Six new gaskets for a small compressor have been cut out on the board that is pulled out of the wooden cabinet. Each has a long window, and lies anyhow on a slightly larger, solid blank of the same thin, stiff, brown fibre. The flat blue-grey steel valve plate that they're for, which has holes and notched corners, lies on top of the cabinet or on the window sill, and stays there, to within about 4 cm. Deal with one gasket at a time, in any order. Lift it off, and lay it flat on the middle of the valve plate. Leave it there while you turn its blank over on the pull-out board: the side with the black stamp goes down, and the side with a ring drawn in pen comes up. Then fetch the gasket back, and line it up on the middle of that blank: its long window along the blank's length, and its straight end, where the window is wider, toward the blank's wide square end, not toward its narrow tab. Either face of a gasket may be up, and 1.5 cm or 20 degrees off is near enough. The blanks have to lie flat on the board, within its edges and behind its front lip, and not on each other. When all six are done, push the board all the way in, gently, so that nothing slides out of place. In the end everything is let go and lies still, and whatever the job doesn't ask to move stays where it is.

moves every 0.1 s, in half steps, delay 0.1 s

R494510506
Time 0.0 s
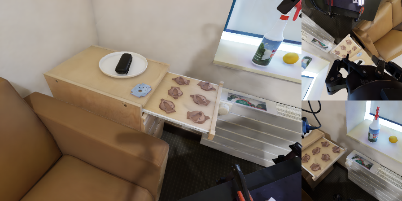C543 R575526342469594514411476461089e629456218

R486520512
R466550529499500498482
R453574540498500496482
R441598551495498491484
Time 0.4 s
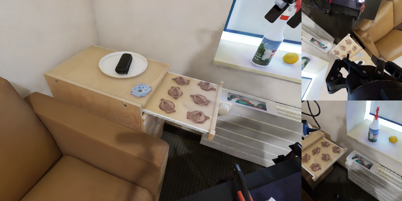C543 R570535347470595513411477461077e626450228

R439604555496498488494
R436606559496498488500
R436606559494498489500
R440606557493498488500
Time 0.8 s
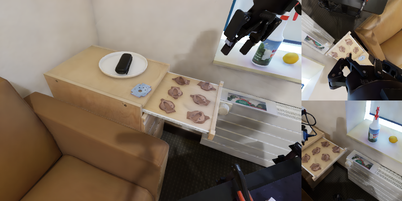C543 R558558357479597509410484460071e613440256

R438604558493498488500
R439606555496498488500
R441608556496498488500
R442610553493498488500
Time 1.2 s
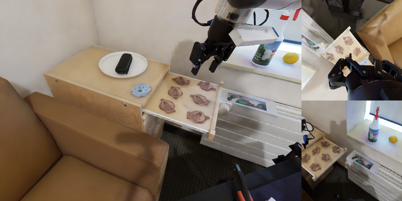C543 R547578367486599505409489459071e598442282

R441610556493498488500
R441610556493498488500
R445612554495498487500
R452602546497500490500
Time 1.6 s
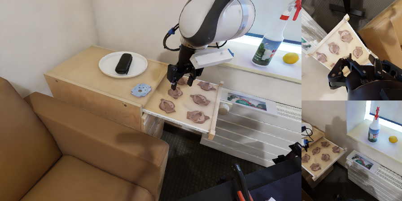C543 R535602377495600500409495458071e582455306

R459590542499500494500
R477560526
R489538517
R497512506
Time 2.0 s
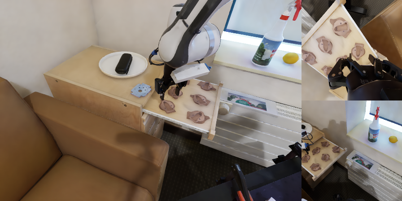C543 R528620384499600498409498458071e572469317

hold
hold
hold
hold
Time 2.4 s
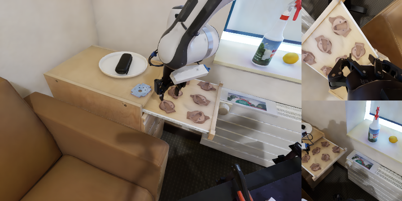C543 R528620384499600498409498458071e572471318

R500516500
R497532499
R496550500
R496552502
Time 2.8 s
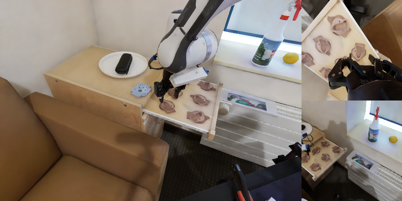C543 R527626384499600498409498458071e570474319

R497538504
R497524504
R498508501
hold
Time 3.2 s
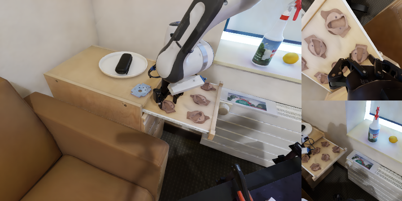C543 R527632384499600498409499458071e568478322

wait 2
R500502500
R500506500
R500508500
R498508501
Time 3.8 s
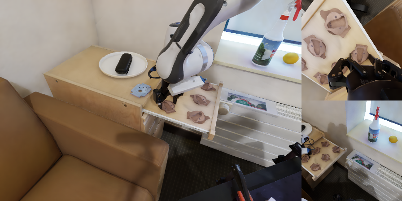C543 R527632384499600499409499458071e568479322

R498506501
R498506501
R498508501
R498508501
